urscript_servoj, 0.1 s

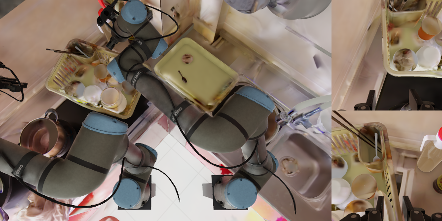R joints -44 -118 -65 -57 99 -12, 629 294 349, 25 47 -85, 87 -50 -2, 28. L joints -21 -98 -79 -92 66 90, 425 658 375, 39 -16 -91, -38 -93 0, 49. Camera 32 32 1218, 30 4 -95, 0 -100 -4
servoj([-0.7657, -2.0671, -1.1317, -0.9978, 1.7259, -0.2033]) # right
rq_move(173) # right
servoj([-0.3740, -1.7130, -1.3808, -1.6101, 1.1604, 1.5795]) # left
rq_move(114) # left

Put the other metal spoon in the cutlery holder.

servoj([-0.8565, -1.9662, -1.2713, -1.1373, 1.7079, -0.1810]) # right
rq_move(175) # right
